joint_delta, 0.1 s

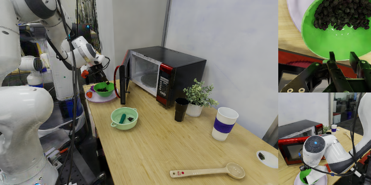R joints 58 29 -19 -111 -31 150 87, 548 393 114, 41 -14 -90, 36 93 1, 32. Camera 56 -472 596, 59 63 -50, 74 -68 1

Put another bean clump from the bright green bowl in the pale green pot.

R523532476534474483539499
